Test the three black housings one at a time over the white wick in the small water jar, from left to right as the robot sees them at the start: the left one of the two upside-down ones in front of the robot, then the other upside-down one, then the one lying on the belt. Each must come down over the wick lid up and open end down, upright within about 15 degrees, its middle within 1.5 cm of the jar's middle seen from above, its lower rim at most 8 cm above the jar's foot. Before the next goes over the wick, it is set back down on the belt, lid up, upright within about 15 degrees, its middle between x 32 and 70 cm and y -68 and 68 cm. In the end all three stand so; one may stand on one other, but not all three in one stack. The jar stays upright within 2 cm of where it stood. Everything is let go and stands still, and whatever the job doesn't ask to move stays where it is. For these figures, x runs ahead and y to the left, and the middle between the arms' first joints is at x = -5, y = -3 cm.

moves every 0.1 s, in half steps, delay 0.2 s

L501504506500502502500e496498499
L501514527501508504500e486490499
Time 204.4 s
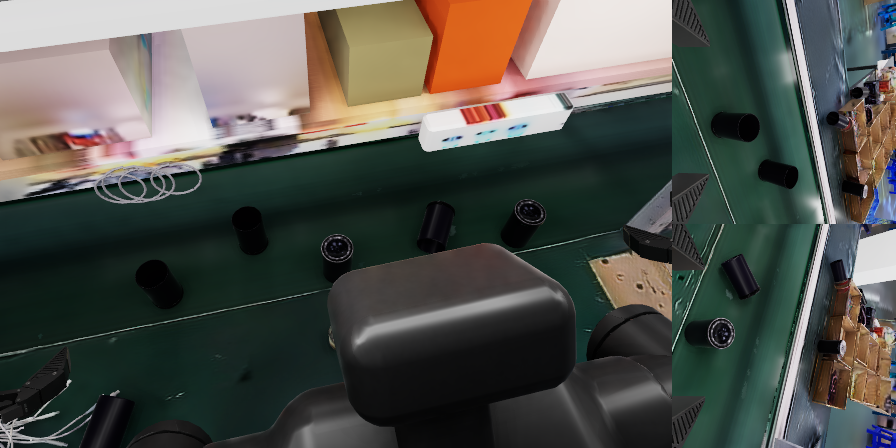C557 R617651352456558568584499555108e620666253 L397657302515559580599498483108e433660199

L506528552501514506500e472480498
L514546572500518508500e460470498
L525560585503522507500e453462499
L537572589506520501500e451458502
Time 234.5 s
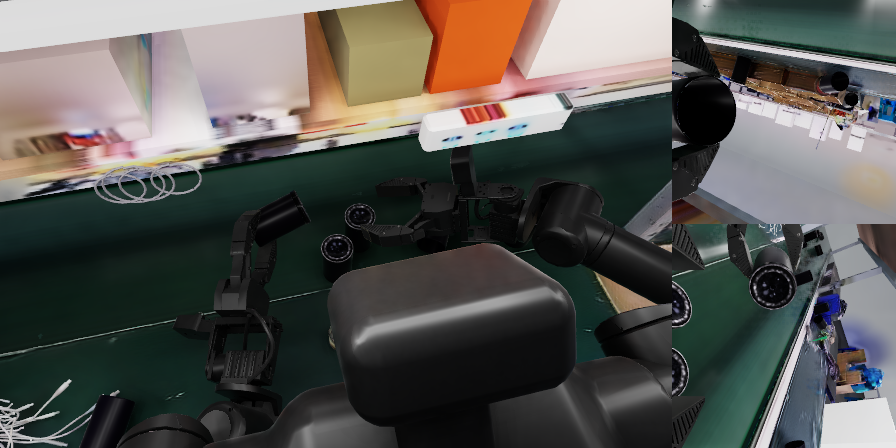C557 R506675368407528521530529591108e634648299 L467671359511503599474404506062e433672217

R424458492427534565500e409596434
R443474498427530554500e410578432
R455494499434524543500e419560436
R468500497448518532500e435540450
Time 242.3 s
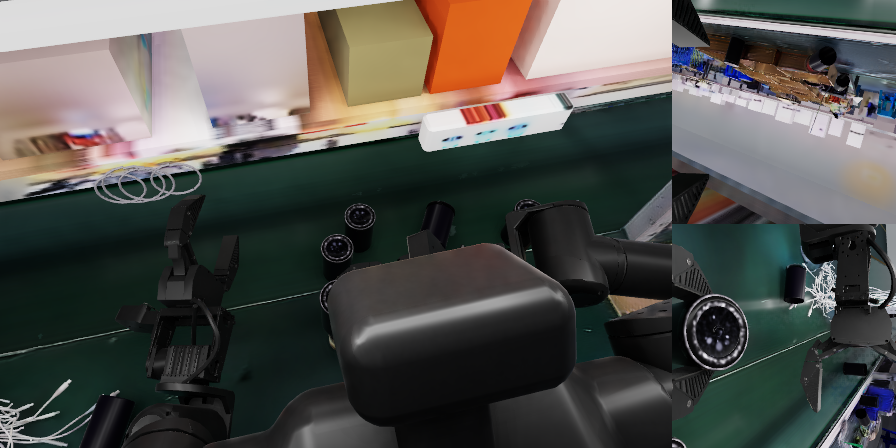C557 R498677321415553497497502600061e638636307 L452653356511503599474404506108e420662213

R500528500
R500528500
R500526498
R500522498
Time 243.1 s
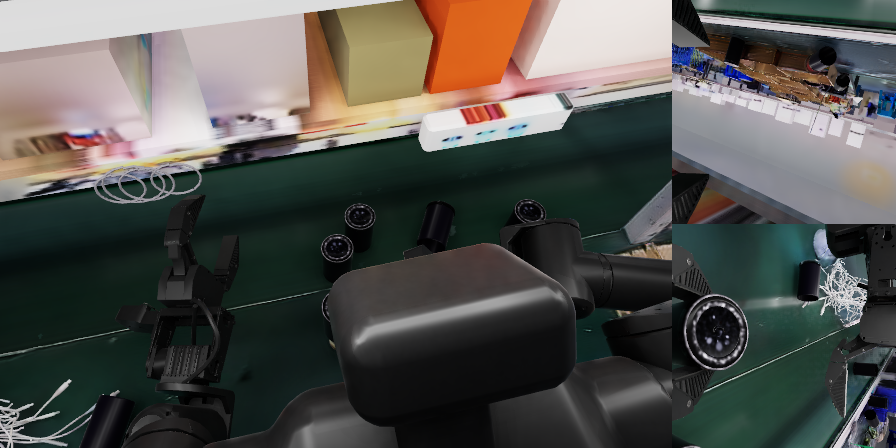C557 R499686321416554497497501600061e637639305 L452653356511503599474404506108e420662213

hold
R500478502
R500456502
R499422506
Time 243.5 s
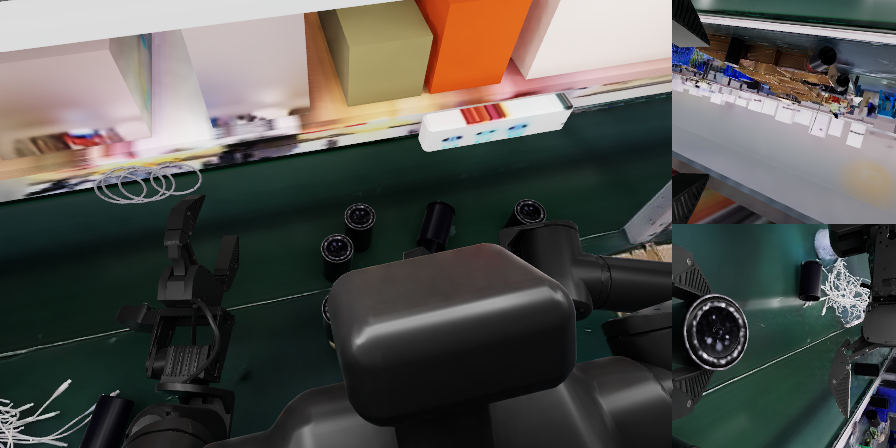C557 R499686320416554496497502600061e637639305 L452653356511503599474404506108e420662213

R499402506
R498432508506500501490
R500474510508500502490
R503500505
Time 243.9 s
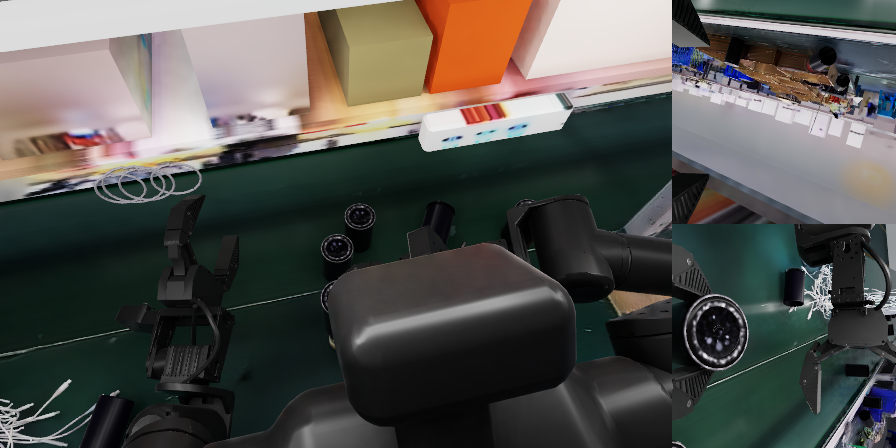C557 R499672320416554496497503600061e637635308 L452653356511503599474404506108e420662213

hold
hold
hold
R492500511498504502490e495506503
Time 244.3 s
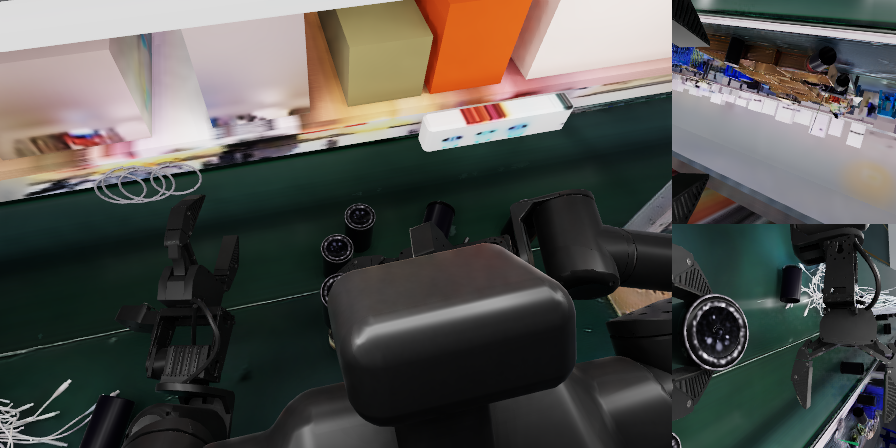C557 R499671321416554497497501600061e637635309 L452653356511503599474404506108e420662213

R472500539496512507490e479524514
R445506578493524513490e457544528
R422520602491532514490e434558542
R406538609489534512490e411560553
R395556601489534506490e393554562
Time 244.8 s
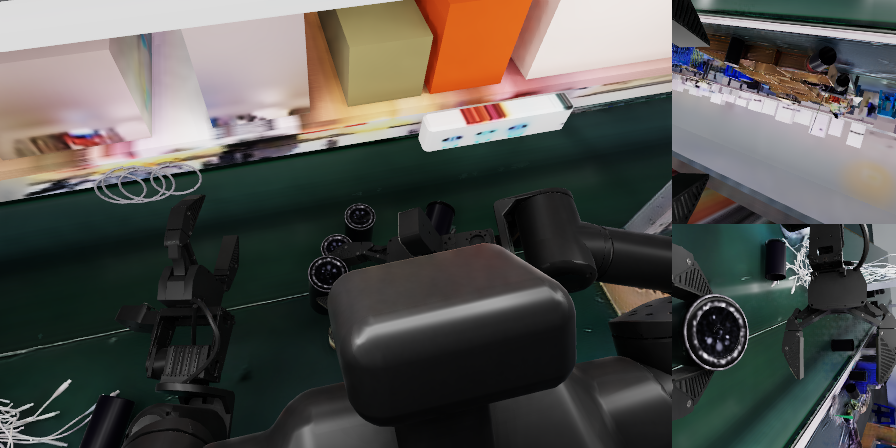C557 R491672332413548506510505599061e631640313 L452653356511503599474404506108e420662213

R390572586492532498490e380542565
R392580566498526491490e374526564
R406580550505522487490e380510557
R424570541509518486490e393498545
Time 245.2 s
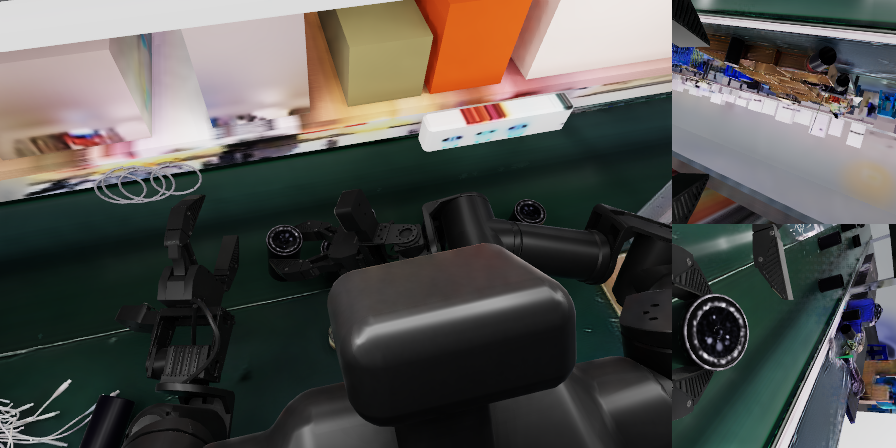C557 R471684352416547526534511593060e611650324 L452653356511503599474404506108e420662213

R445552527509512486490e416492532
R468530518508506489490e447492520
R486508509e478496508
R497502505
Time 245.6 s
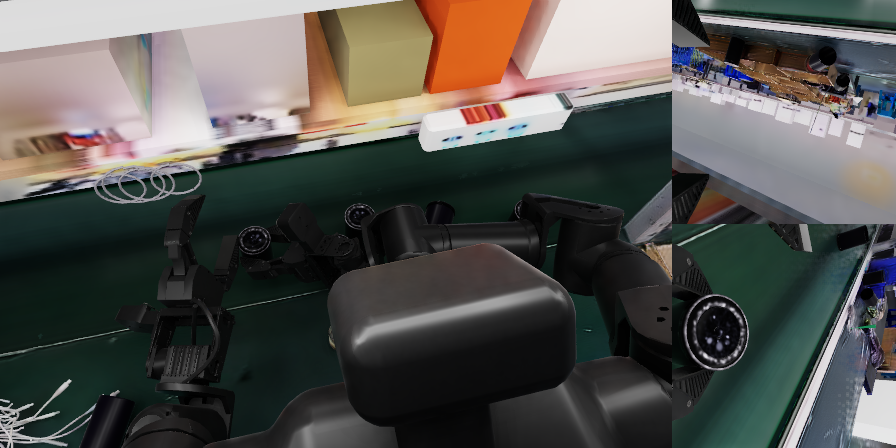C557 R458697360424553538546503589060e592651332 L452653356511503599474404506108e420662213

hold
hold
hold
hold
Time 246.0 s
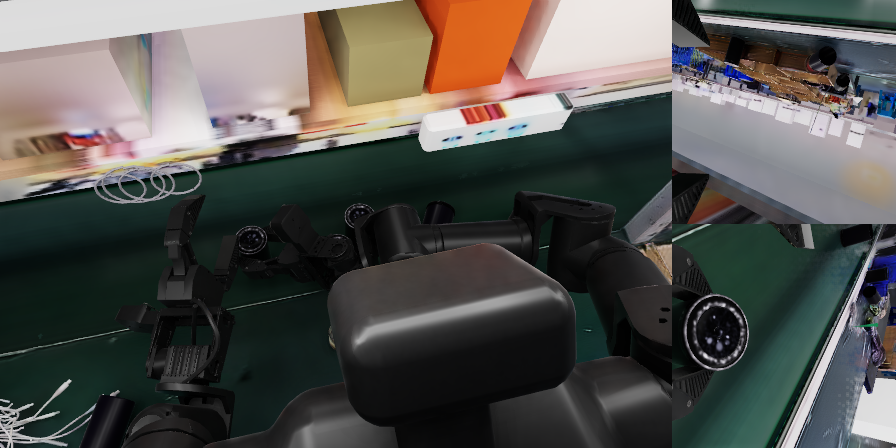C557 R457698361425553539547501589060e590650333 L452653356511503599474404506108e420662213

R500510500
R500522500
R501524496
R501520496
R500512498
R500510498
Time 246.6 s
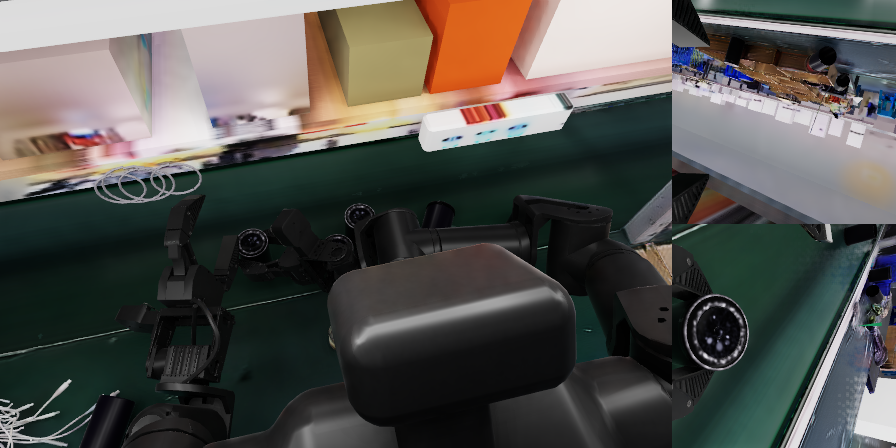C557 R457701361425553539547501588060e589651332 L452653356511503599474404506108e420662213

R500506498498500500532
R498504498498500500532
R509486494500500502540
R523470488500500500530
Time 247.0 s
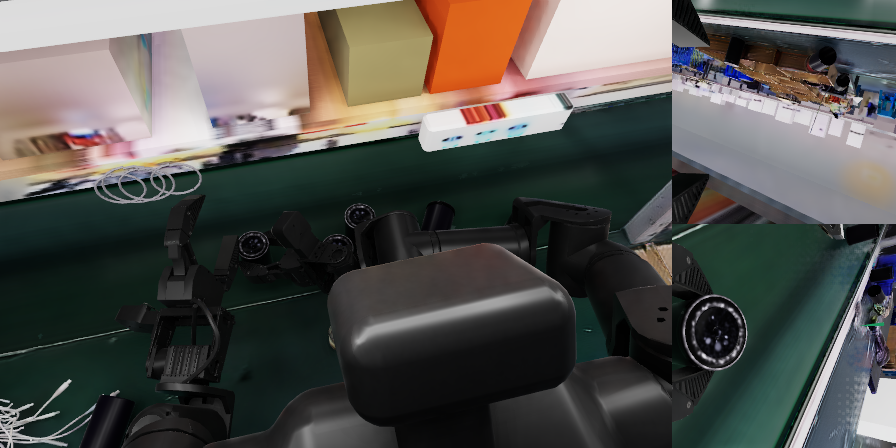C557 R457702361425553539547501588062e589652332 L452653356511503599474404506108e420662213

R541446480500502500518
R550424476500500500508
R557416473494504499500
R558414477490510500500
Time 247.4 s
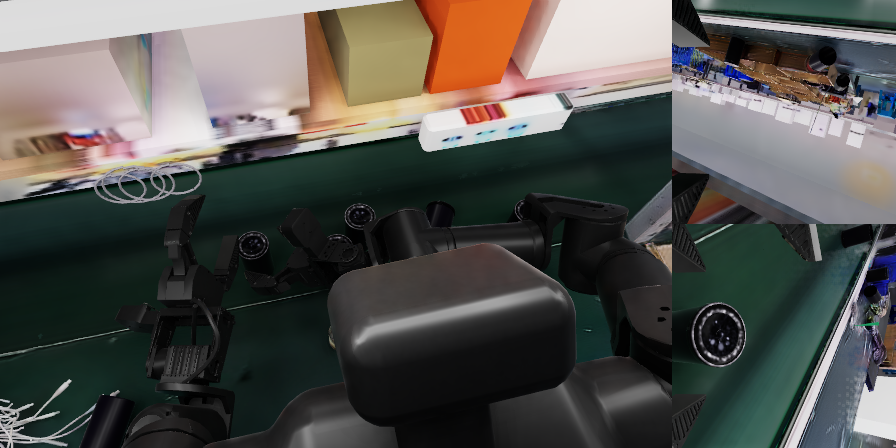C557 R462695357425554539547502588107e595649332 L452653356511503599474404506108e420662213

R570420498484516501500
R585428524478520498500
R592428541476522497500
R591426543476522497500
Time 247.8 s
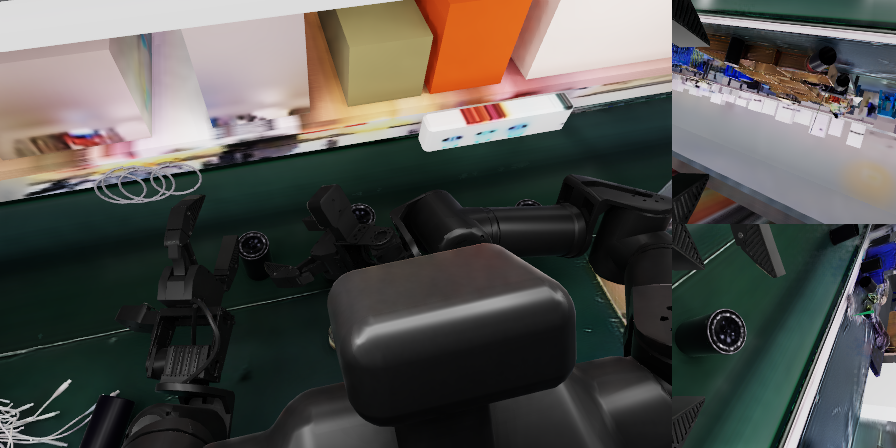C557 R476680354429559538555512583108e605642333 L452653356511503599474404506108e420662213

R555456530488514498500
R517480516
hold
hold
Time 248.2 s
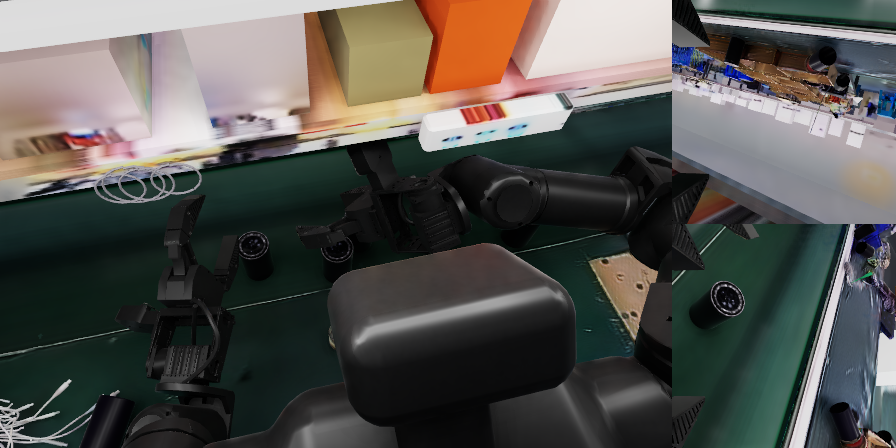C557 R489669360435565538564521574108e615633333 L452653356511503599474404506108e420662213

hold
R509508506498502498500e502500498
R526526524491510494500e505498497
R551550549480524488500e507498497
R578572569469534481500e509496496
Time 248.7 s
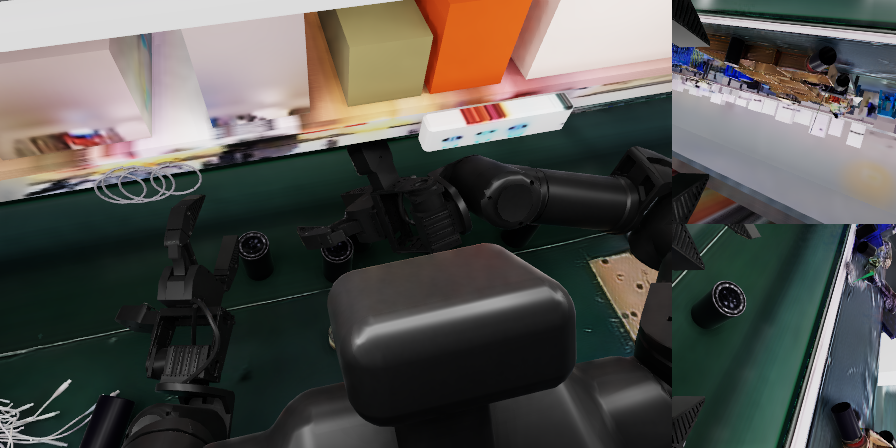C557 R490669360435566538564521574108e615633333 L452653356511503599474404506108e420662213

R601582576461542480500e511496494
R623584577458548477500e514494493
R635582567453550478500e516494493
R640574553451552482500e516494491
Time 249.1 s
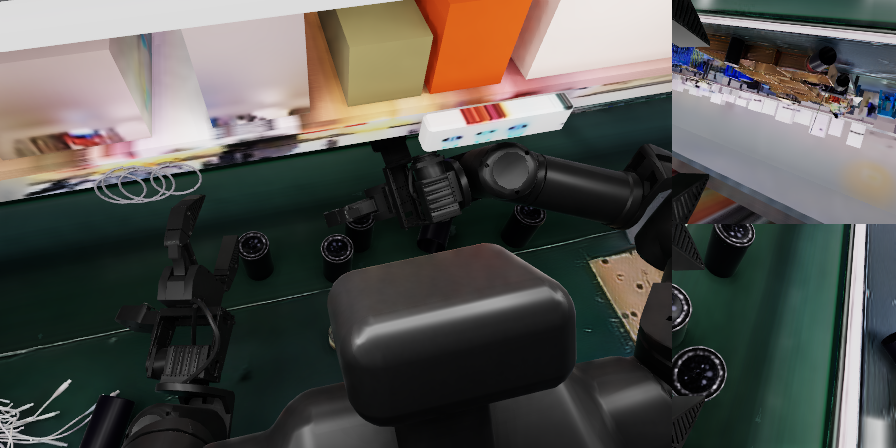C557 R508684373455583534584526548108e617632332 L452653356511503599474404506108e420662213

R639562541450554484500e516494491
R631548527451552488500e514494493
R619534518455548493500e514494493
R603522513460542496500e512494492
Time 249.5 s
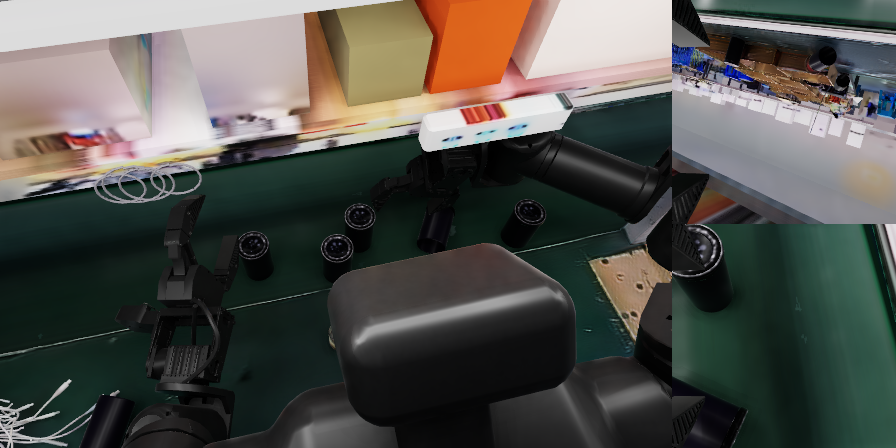C557 R535698382476596513597524505108e620631330 L452653356511503599474404506108e420662213

R582514507467534499500e509496494
R560508504476526499500e507498495
R536504501486514499500e505498497
R514502501496506501500e502500498
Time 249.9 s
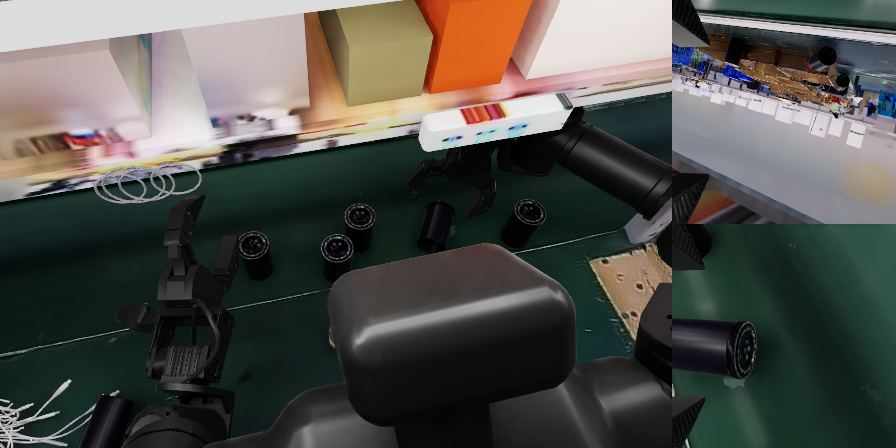C557 R554702384479597492594519473108e622630329 L452653356511503599474404506108e420662213

R504502501
hold
hold
hold
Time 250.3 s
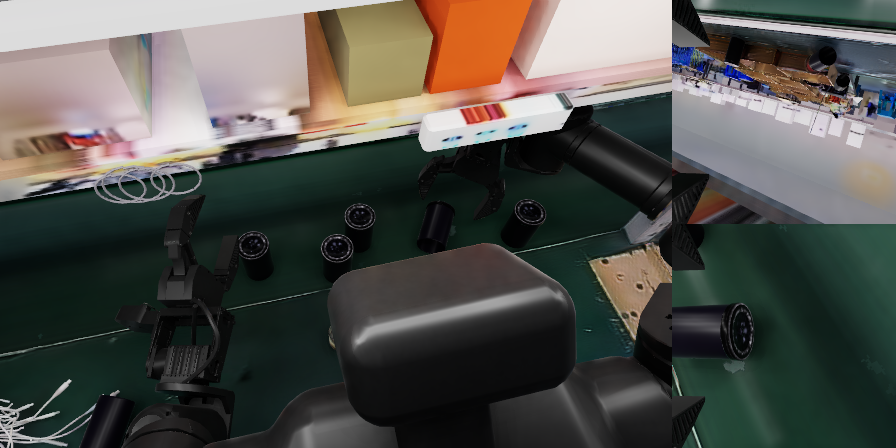C557 R557702384478597489593518468108e623630328 L452653356511503599474404506108e420662213

hold
R496510499
R495520497
R493526494498500500491
R493528494498500500491
R493528496500500500483
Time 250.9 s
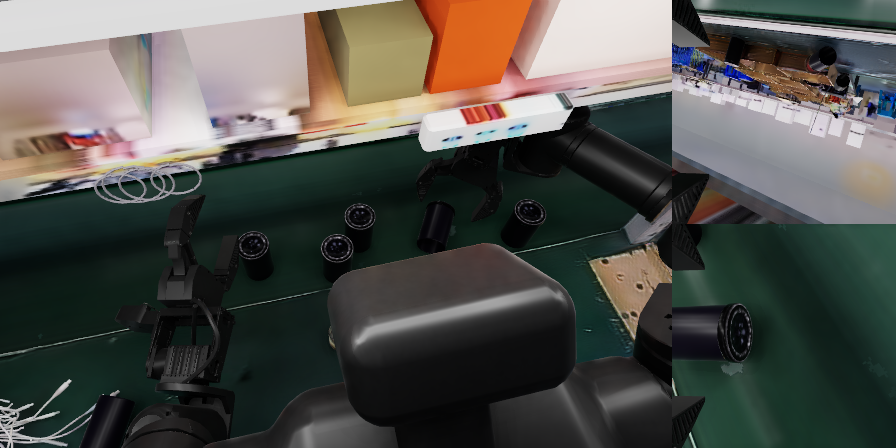C557 R556705384478597490593518468107e622631328 L452653356511503599474404506108e420662213

R493528494500500500487
R493528494498500500482
R493528494498500500487
R495520497498500500460
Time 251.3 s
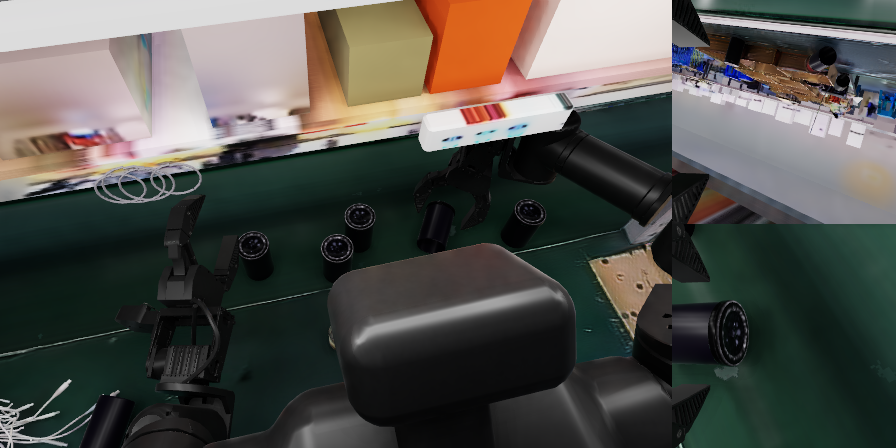C557 R555710383478597490593518468091e621632328 L452653356511503599474404506108e420662213

R498512498500500498460
R500504498500500498460
R498502498500500500460
R500484498498500500460
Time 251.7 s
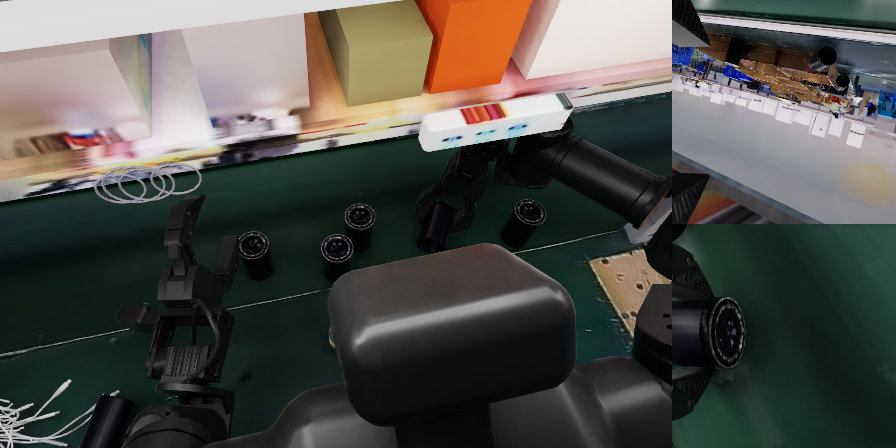C557 R554713383478597490593517467061e620634329 L452653356511503599474404506108e420662213

R500466498498500500460
R485442485
R470426467
R460422457
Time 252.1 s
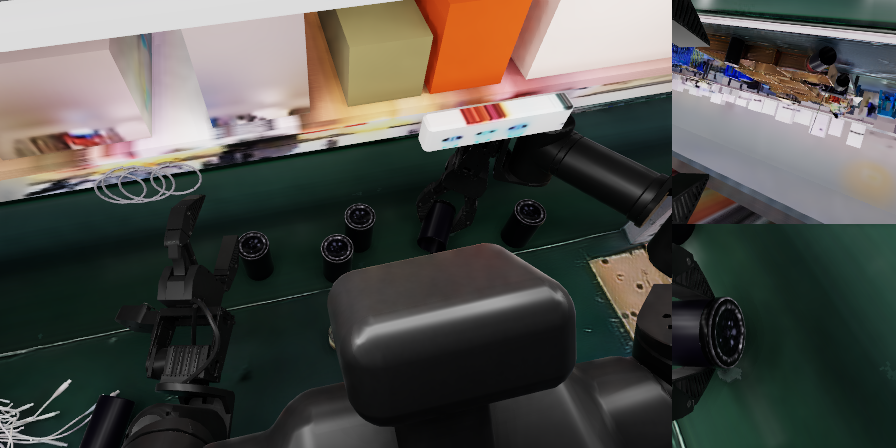C557 R553709382479597488593516467061e621633329 L452653356511503599474404506108e420662213

R462422457
R476452477e510478500
R493482496e506484501
R504500503
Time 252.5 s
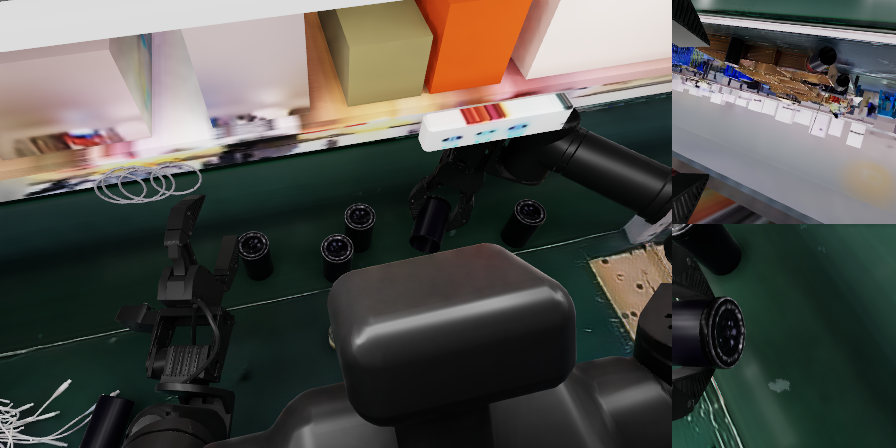C557 R546695374478597489593517467061e624629328 L452653356511503599474404506108e420662213

hold
hold
R501500504502500500490e502498498
R498506510506502501490e502498498
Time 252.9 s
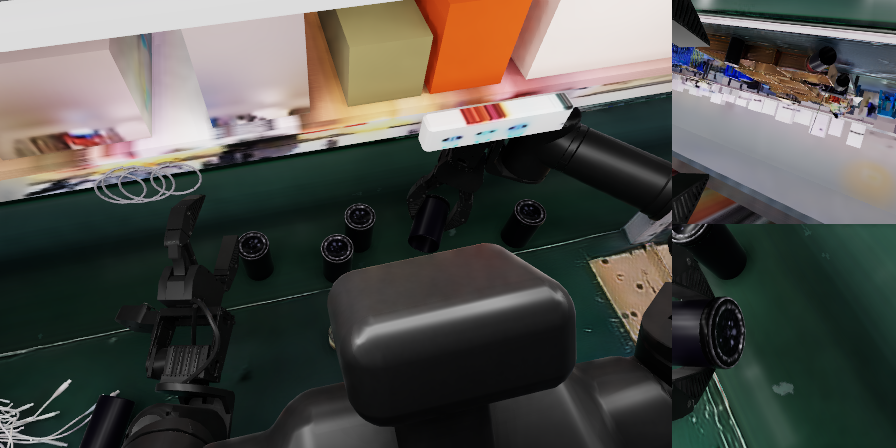C557 R546694373479597489593517467061e624628328 L452653356511503599474404506108e420662213

R498512522512502502490e505500497
R494516531516502501490e503500496
R492522539522502502490e503500496
R486522548527502506490e505500495
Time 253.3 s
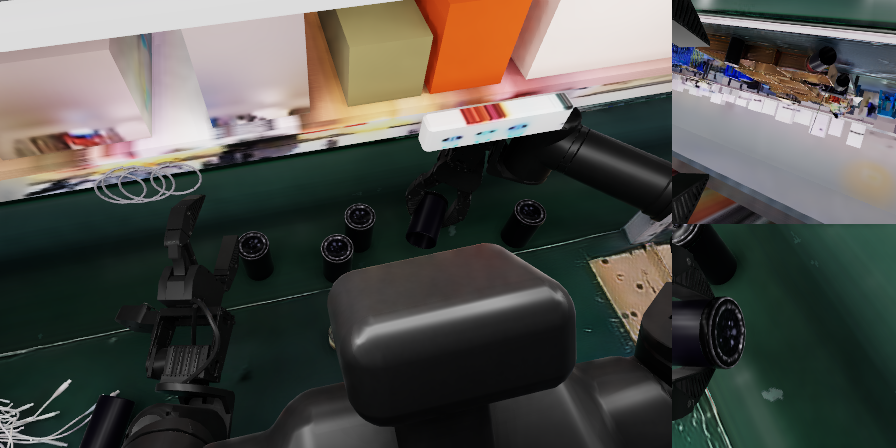C557 R545695377477597495592520467061e625627328 L452653356511503599474404506108e420662213

R486520556532500505490e505500495
R483518562536498505490e505500495
R476510565539494508490e507500495
R470498565545490511490e507498493
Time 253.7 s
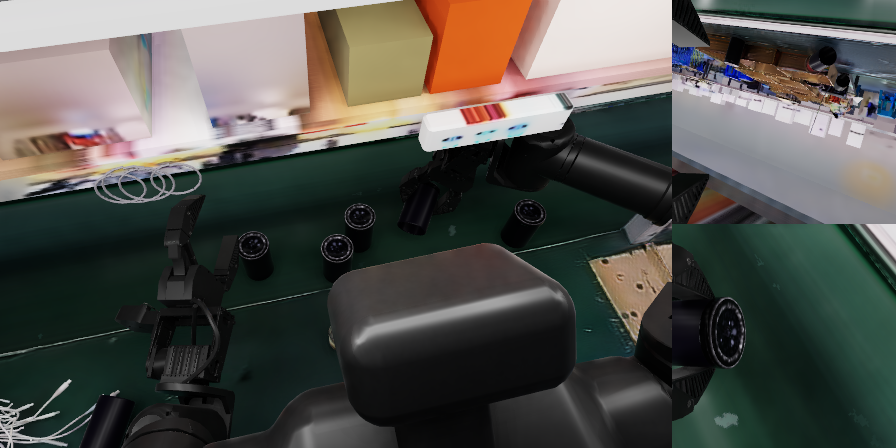C557 R543699387474596514591529471061e625627327 L452653356511503599474404506108e420662213

R463486562547484512490e510498492
R455476550549478512490e507500493
R444462542550474514490e510500492
R436454522550468516490e510498492
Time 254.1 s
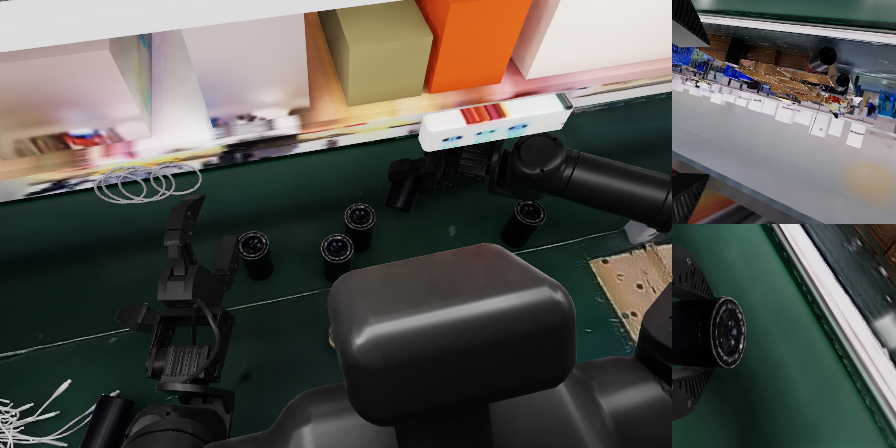C557 R536698402465584542590543489061e627627326 L452653356511503599474404506108e420662213

R427446499550462516490e510498492
R419442475550456514490e510498492
R415440448548450516490e508500491
R416442421544446515490e510500490
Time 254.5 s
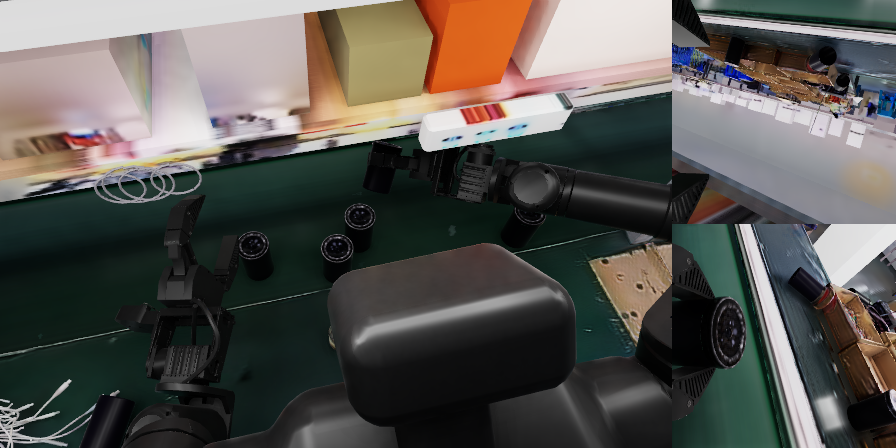C557 R520686408440554559579550534061e629627324 L452653356511503599474404506108e420662213

R421448396540444512490e508500491
R426456372538442512490e508500491
R438464356534440511490e508498491
R452474345533440509490e508498491
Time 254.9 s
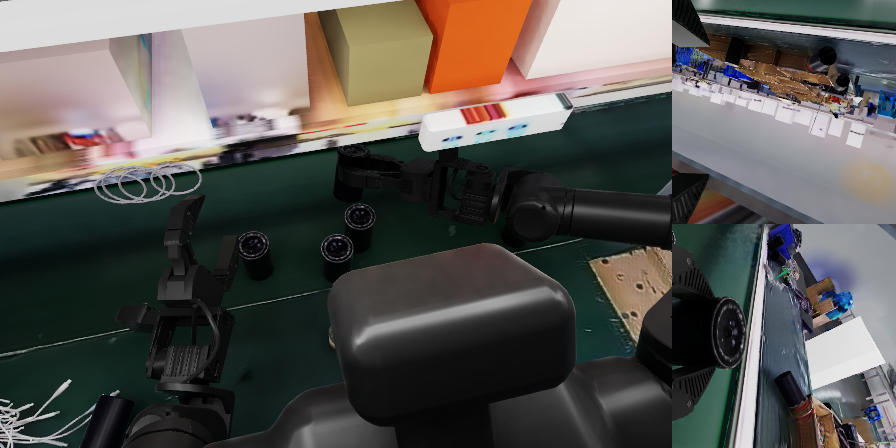C557 R503673390414528543551539577061e630627322 L452653356511503599474404506108e420662213

R468482340529440506490e508498491
R482492339525442505490e508498491
R497498348524448505490e507498493
R507506358520452502490e507498493
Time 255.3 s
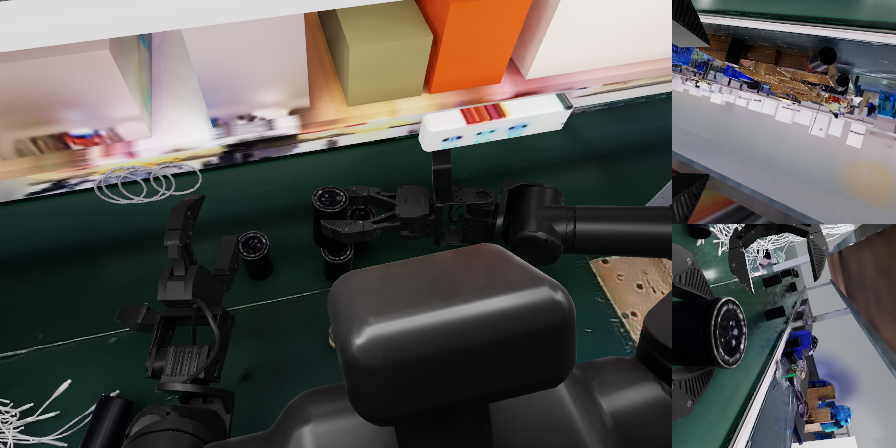C557 R493667357402517505509519598061e632627321 L452653356511503599474404506108e420662213

R514508374516456501490e506500493
R518508393514464501490e505500495
R520510414510470500490e505500495
R517508438506478501490e503500496
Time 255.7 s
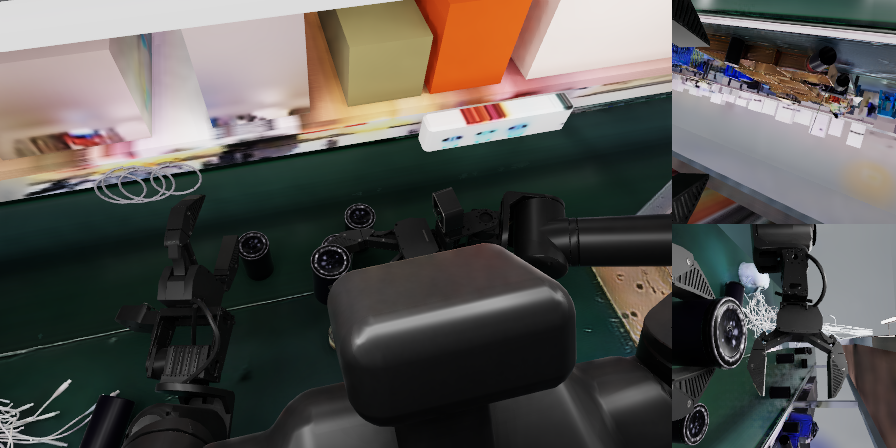C557 R495668329405516474475505597061e633627320 L452653356511503599474404506108e420662213

R509504467504488501490e502500498
R505504485e502500498
R501500494
hold
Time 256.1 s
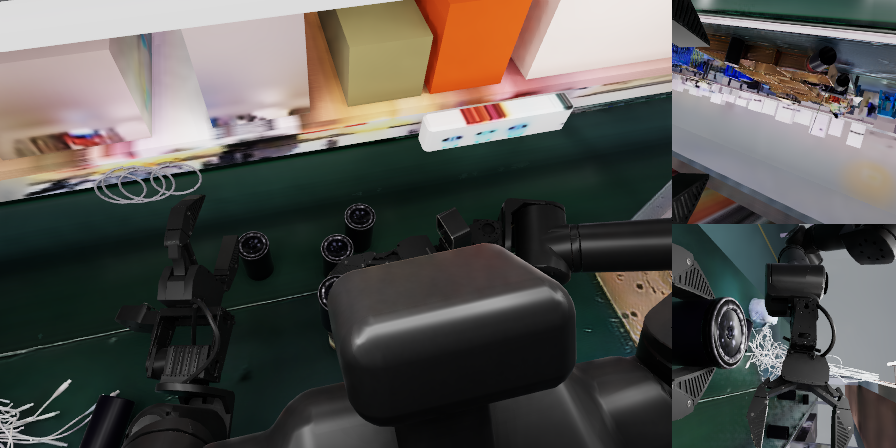C557 R498670319409518463462500592061e633627319 L452653356511503599474404506108e420662213

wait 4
R502510500
R504520503
R505526505
R504528503
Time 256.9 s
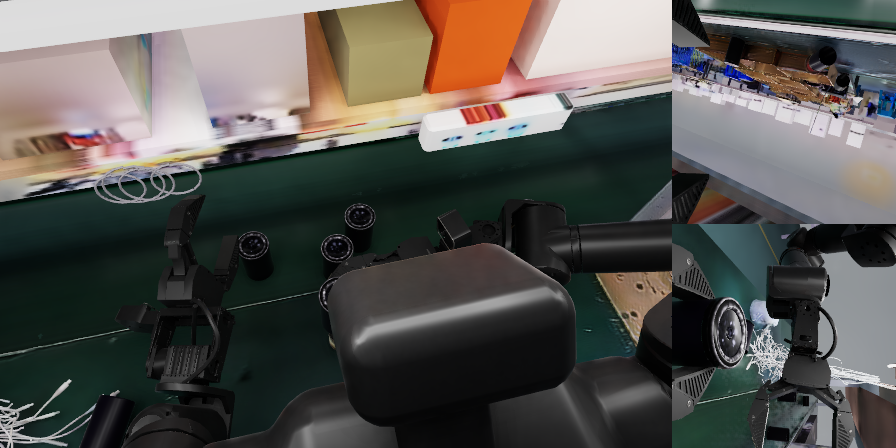C557 R498671319409518462462500592061e633627319 L452653356511503599474404506108e420662213

R502528502
R502528500
R500528500
R500528498
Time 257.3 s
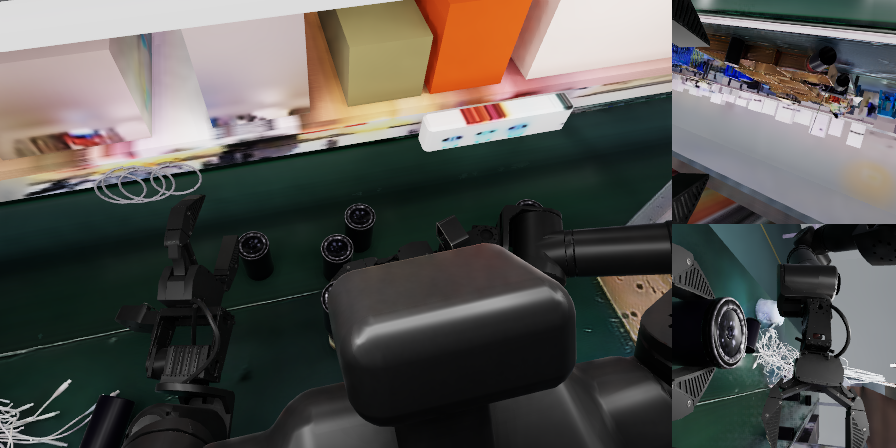C557 R499676320409518462462500592061e632629319 L452653356511503599474404506108e420662213

R498526498
R498528500
R498522500
R500518500
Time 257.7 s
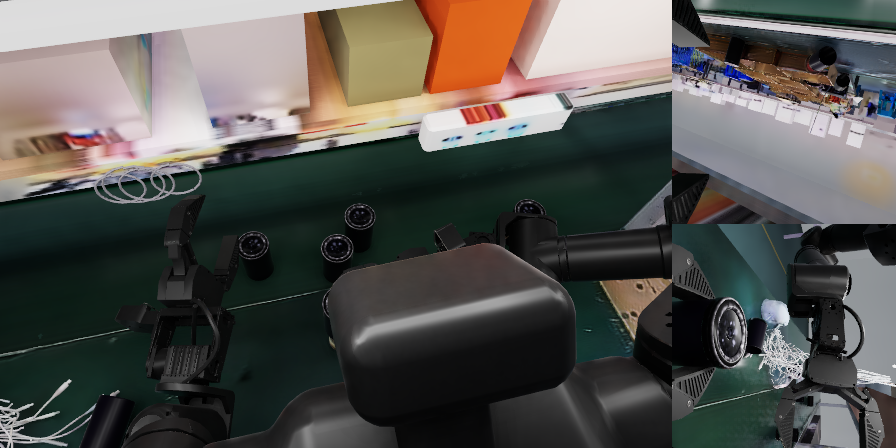C557 R499681319409518462461500592061e630632320 L452653356511503599474404506108e420662213

R500512500
R500510500
R498506500
hold
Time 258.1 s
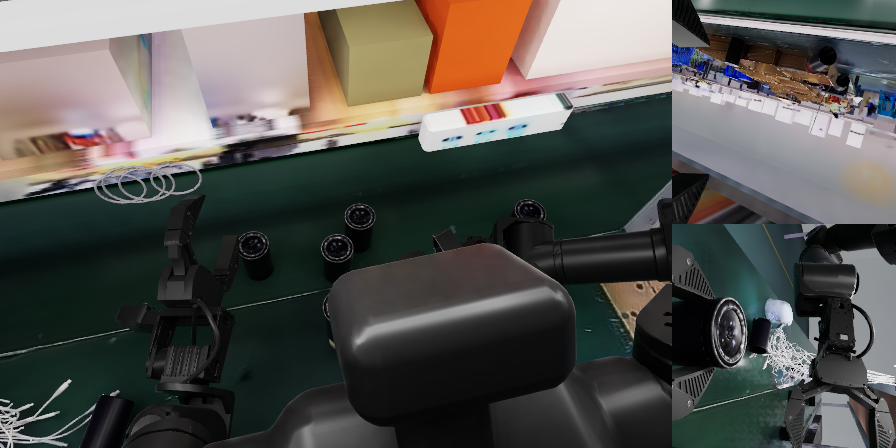C557 R499685320409518462462500592061e629633320 L452653356511503599474404506108e420662213

R498478498
R498456500
R500422502
R499402504
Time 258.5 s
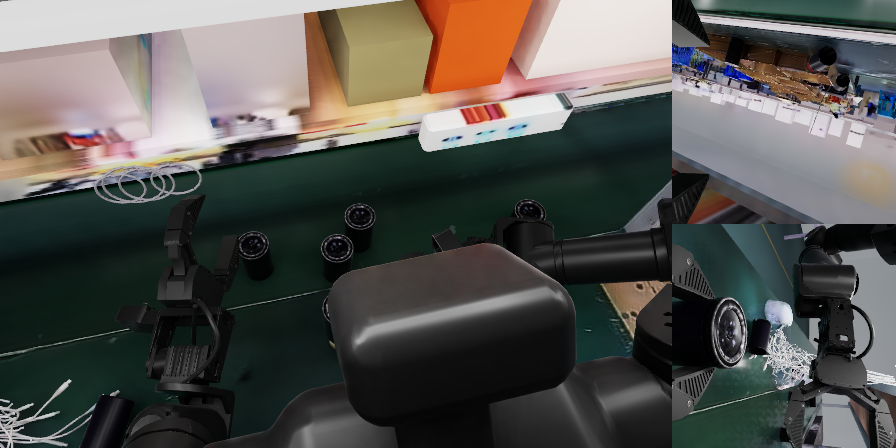C557 R499684319409518462461501592061e630633320 L452653356511503599474404506108e420662213

R500432502
R500474502
hold
hold
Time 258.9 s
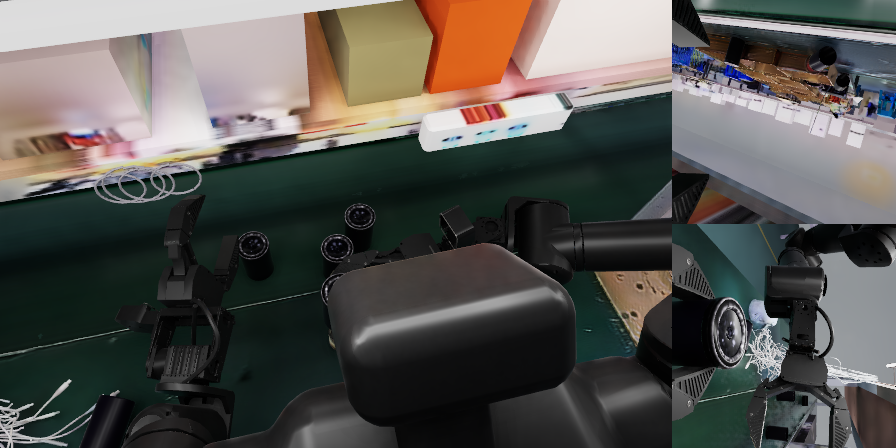C557 R499669319409518462462500592061e634626318 L452653356511503599474404506108e420662213

hold
R498500510500506500490e500502498
R494498540500518502490e504504493
R492496576499532504490e507510485
R499498614497546504490e510514480
R514502642497558504490e514514472
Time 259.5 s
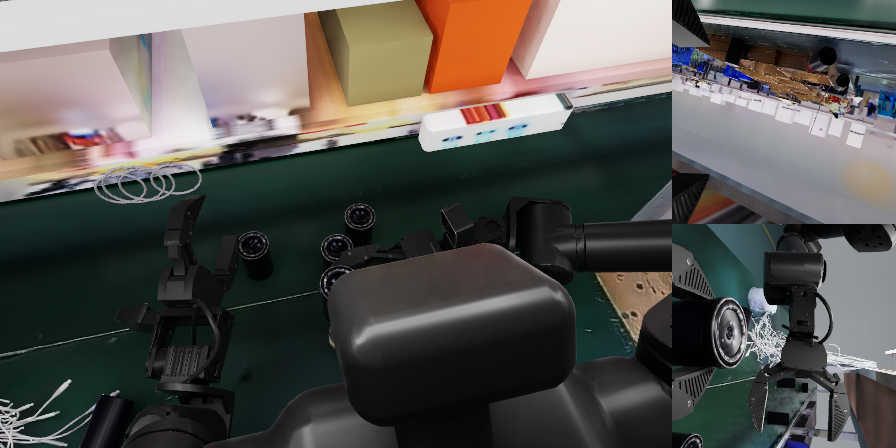C557 R498669325406517471470500595061e635627317 L452653356511503599474404506108e420662213

R536508661497566504490e517512469
R561512668498568502490e517510467
R584516665498568498490e519506467
R601518652498568498490e519502469
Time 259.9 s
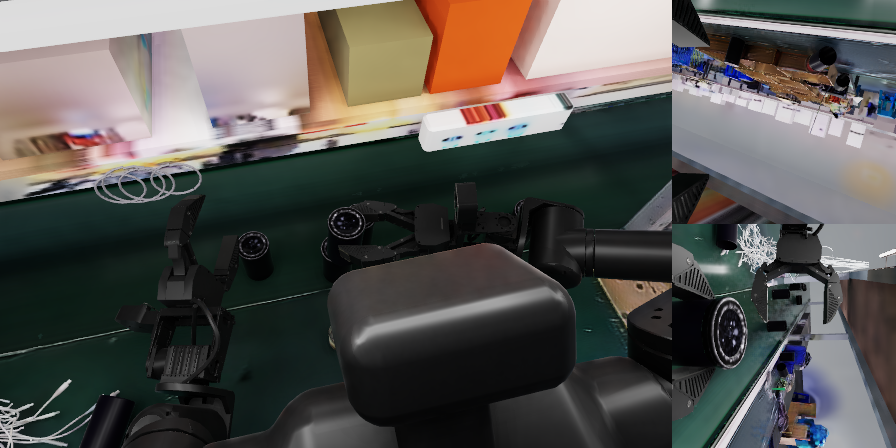C557 R502669356402514513513501599061e638629312 L452653356511503599474404506108e420662213

R608520629499560496490e516500473
R604518601499550496490e513498476
R585512575499538496490e510496482
R553508542498522498490e506498489
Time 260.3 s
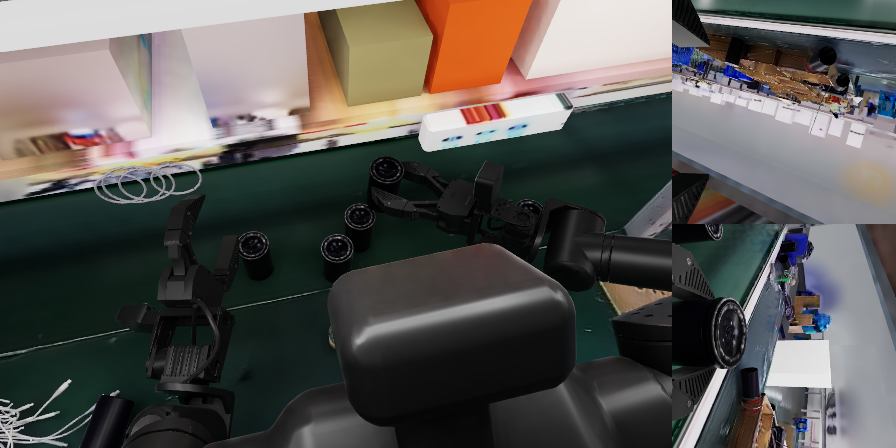C557 R522672386418516555556501583061e641629307 L452653356511503599474404506108e420662213

R521504517500510498490e503498496
R507502504
hold
hold
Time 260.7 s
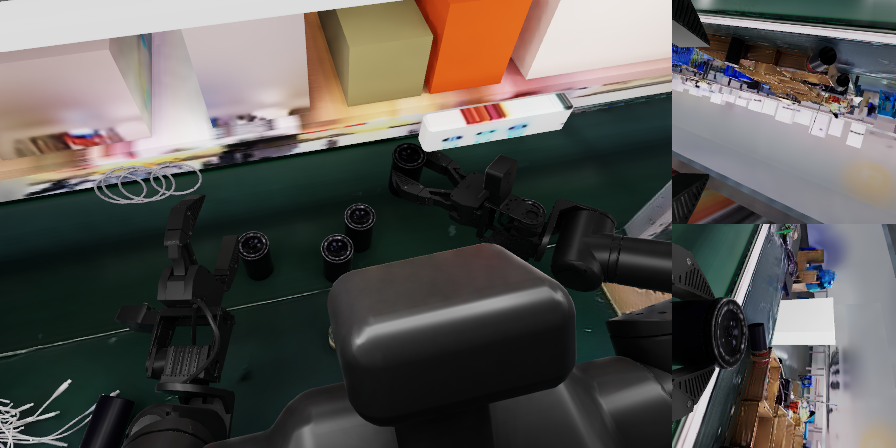C557 R532673394428518567568500574061e642629305 L452653356511503599474404506108e420662213

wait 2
R501512504e496510501
R502544509500500502490e487532503
R502586509e475558503
R502612500e467570501
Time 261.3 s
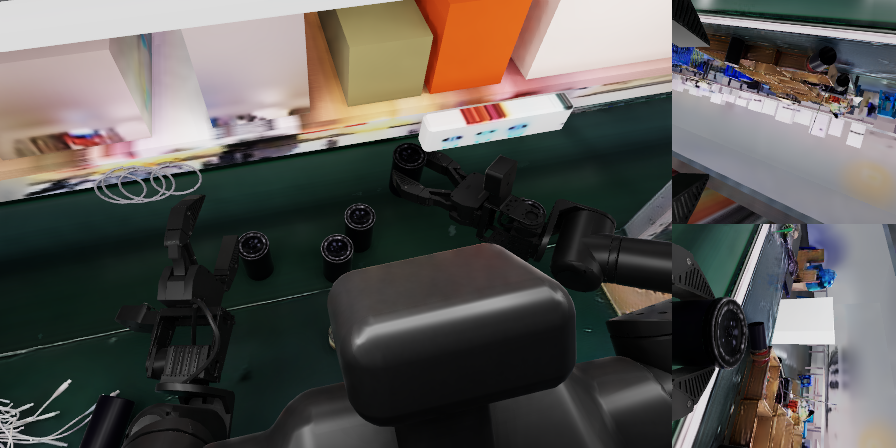C557 R532675394428517567568499574061e641631305 L452653356511503599474404506108e420662213

R500612490e465566499
R497580487e474546499
R498538491e488522500
R498508498
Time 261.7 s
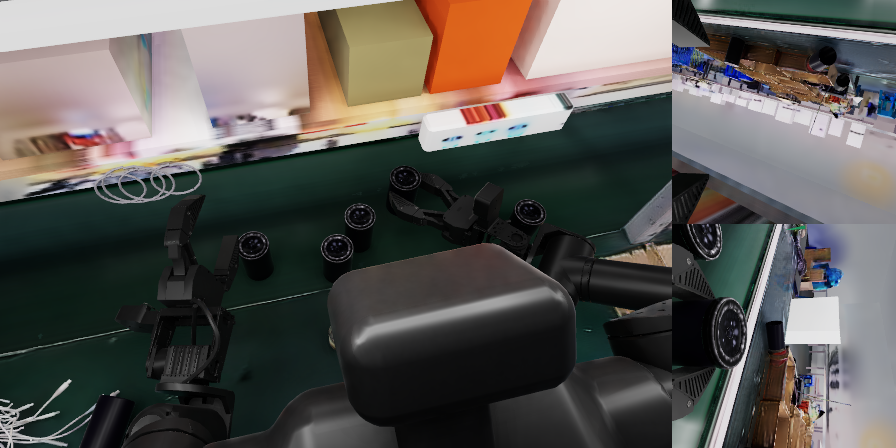C557 R532693394428517567568500573061e636641305 L452653356511503599474404506108e420662213

hold
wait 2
R500512500
R500524500
R500526500
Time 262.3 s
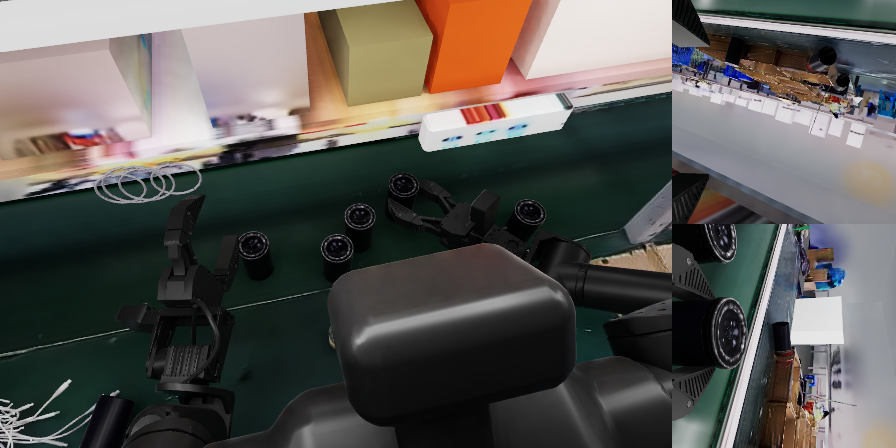C557 R532696394428518567568500573061e635644305 L452653356511503599474404506108e420662213

R500520498
R500512498
R500510498
R498506498500498500532
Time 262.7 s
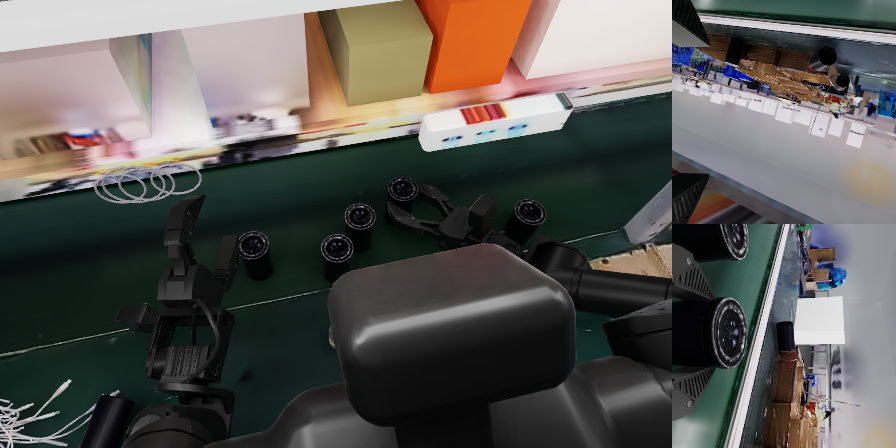C557 R532700394428518567568500573061e633646305 L452653356511503599474404506108e420662213

R498504500500500500532
R510488492500500500540
R518472483500500500529
R535448470500500500517
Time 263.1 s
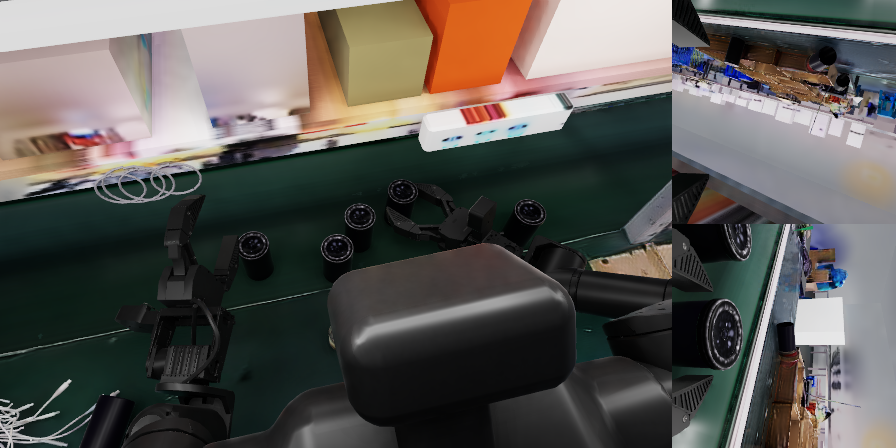C557 R532700394427517566567500574084e634645304 L452653356511503599474404506108e420662213

R543428460500500500508
R550422457
R548422455
R528456473
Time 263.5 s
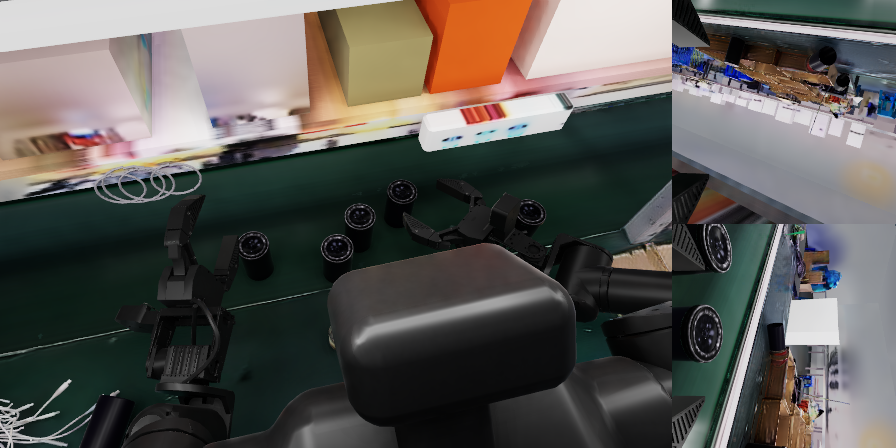C557 R539688388427517567568500574108e641635302 L452653356511503599474404506108e420662213

R510490490
R502504498
R502504498
R502504498
